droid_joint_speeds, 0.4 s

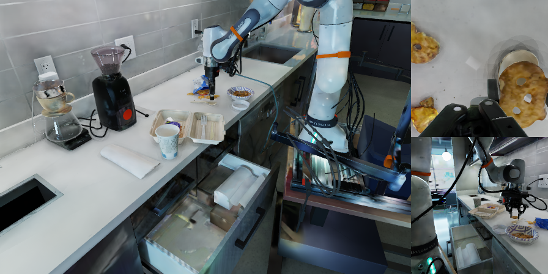R joints -6 10 -2 -129 1 139 -30, 532 -68 47, 0 1 -100, -35 94 1, 41. Camera 173 1139 630, 26 -79 -56, -95 -31 0

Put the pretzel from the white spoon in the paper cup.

[0.00, 0.00, 0.00, 0.00, 0.00, 0.00, 0.00, 0.53]
